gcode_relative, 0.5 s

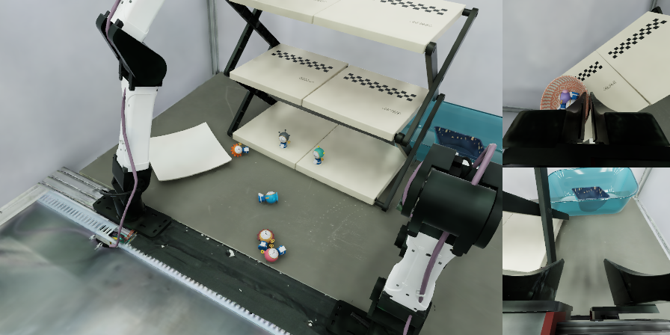R 333 -310 77, 97 1 -23, -1 -100 -9, 86. L 423 118 507, 85 -48 -21, -52 -77 -37, 7. Camera -395 -261 700, 65 38 -65, 51 -86 0

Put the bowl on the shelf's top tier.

T2 G91 G1 X1.2 Y-0.1 Z-3.0 A0.1 B0.6 C0.2 S0.0
